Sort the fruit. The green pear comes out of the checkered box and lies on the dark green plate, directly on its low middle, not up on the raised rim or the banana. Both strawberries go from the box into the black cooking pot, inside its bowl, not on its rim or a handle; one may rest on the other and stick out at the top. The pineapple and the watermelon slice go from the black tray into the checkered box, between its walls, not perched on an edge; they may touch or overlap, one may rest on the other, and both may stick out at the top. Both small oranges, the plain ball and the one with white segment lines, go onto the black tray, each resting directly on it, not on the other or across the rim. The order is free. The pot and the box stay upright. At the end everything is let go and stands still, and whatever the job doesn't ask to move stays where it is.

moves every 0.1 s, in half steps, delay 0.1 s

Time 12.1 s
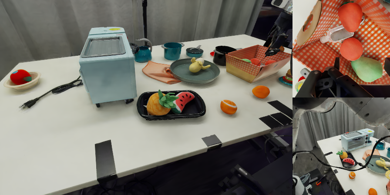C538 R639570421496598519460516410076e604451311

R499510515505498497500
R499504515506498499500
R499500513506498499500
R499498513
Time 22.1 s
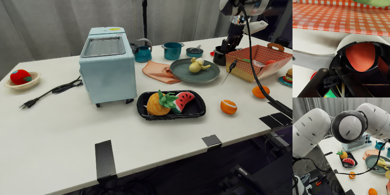C538 R609585450501600509415506448058e593482331

hold
hold
hold
hold
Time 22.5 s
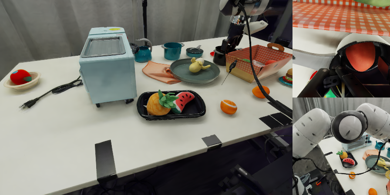C538 R609585450501600509415506447058e593481331

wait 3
R501490496
R501480496
R502454491
R503430487
R513412475497506497500
R520404459494512493500
R530410440494520489500
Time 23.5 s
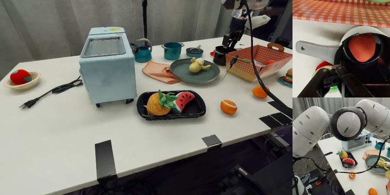C538 R611576451502599511415507448058e593477329

R538418428495528485500
R547434416494532483500
R554448408494534481500
R559462405496534480506
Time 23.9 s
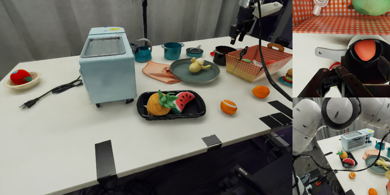C538 R616566446508599510411512457058e591469325

R563472406500534482506
R565480406502534481507
R565486406502532481500
R565492406502532483500
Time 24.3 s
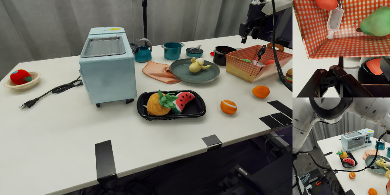C538 R628562435520598508406521472064e589461319

R564496408504532483500
R563504415506532482500
R560508419507530484500
R539506436506524489500
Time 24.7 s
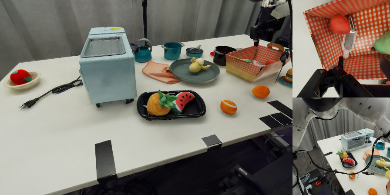C538 R639563426529595508406530485064e587456315

R532512448504520489505
R526512460504518491505
R525514466504516491500
R524514470504516491500
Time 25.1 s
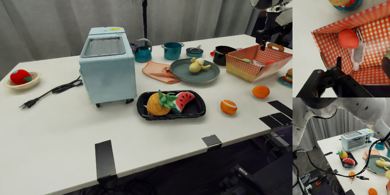C538 R644567421533594507406533493070e587455314

R519510475504512491500
R515510482503510493500
R512510487501506494500
R512512491501506494500
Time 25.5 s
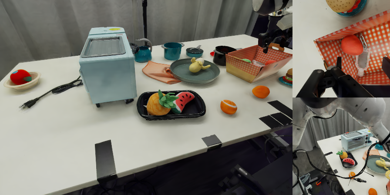C538 R646568418534594507406534496070e586455314

R513514493501504494500
R515518495501504496500
R515516495501506496500
R513512495501506496500
